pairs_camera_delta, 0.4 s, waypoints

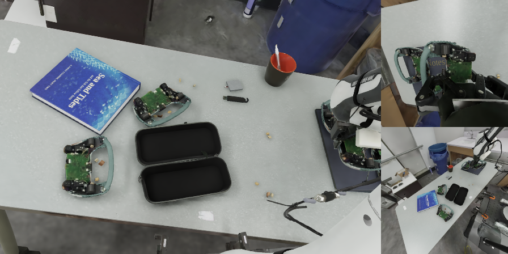R 445 54 1013, -4 56 83, -99 -10 2, 68. Camera 888, 18 -54 -82

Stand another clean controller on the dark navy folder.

position x=+13 y=+29 z=+27 rotation rx=+1.1 ry=-3.2 rz=-5.5 grip=-40
